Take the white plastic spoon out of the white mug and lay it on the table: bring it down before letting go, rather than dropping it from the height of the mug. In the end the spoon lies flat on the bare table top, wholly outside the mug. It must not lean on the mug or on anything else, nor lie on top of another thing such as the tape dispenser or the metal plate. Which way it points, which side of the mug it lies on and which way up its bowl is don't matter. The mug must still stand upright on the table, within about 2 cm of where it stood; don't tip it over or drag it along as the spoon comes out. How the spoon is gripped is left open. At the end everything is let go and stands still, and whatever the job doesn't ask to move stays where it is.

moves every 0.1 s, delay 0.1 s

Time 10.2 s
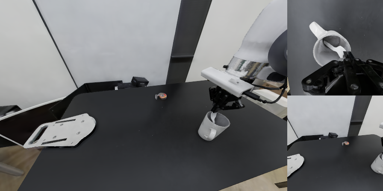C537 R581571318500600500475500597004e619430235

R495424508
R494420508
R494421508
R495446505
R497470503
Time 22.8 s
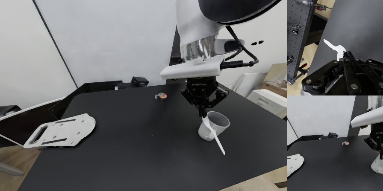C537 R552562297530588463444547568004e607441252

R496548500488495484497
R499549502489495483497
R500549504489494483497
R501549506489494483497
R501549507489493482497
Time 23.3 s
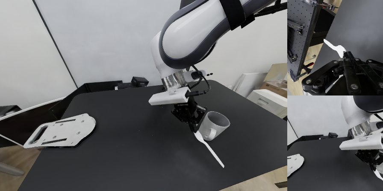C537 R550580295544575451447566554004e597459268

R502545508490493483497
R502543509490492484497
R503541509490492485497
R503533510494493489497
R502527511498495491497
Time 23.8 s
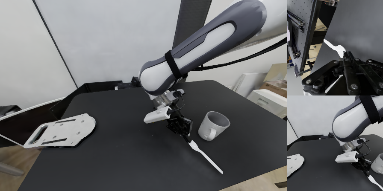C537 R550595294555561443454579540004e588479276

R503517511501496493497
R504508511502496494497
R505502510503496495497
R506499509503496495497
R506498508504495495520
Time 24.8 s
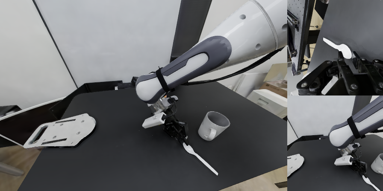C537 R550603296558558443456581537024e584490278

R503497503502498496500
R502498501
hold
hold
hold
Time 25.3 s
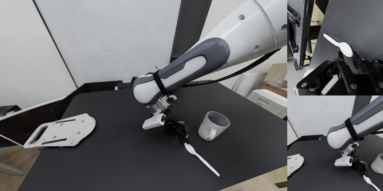C537 R551602297562557446457582538024e582490276

R495496504500501500504
R490491508
R481479514500501501517
R475469518500501501513
R472453518499500501540
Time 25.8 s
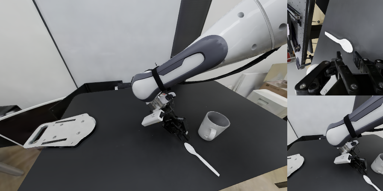C537 R549597300562556446459582539040e581491276

R472442517499500502540
R479457511498500503540
R485475505498500503539
R492491499497501503529
R496499496497501503520
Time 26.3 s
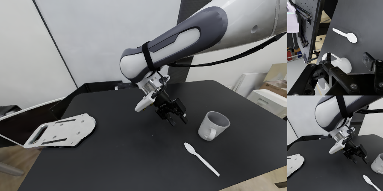C537 R543583306563557447459582540073e578491274

R497501496497501503511
R497501496497501503500
R497501497497501502500
R498501498
hold
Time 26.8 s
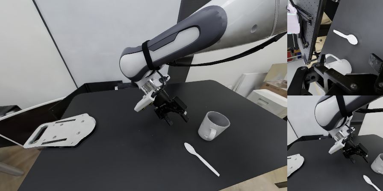C537 R542583305562557445458582538088e578492274

hold
hold
hold
hold
hold
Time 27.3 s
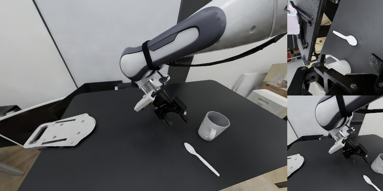C537 R542583305561557445458582538088e578492274

hold
hold
hold
hold
hold
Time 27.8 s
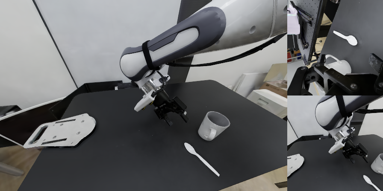C537 R542583305561557445458582538088e578492274

hold
hold
hold
hold
hold
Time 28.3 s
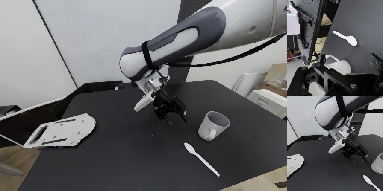C537 R542583305561557445458582538088e578492274

done
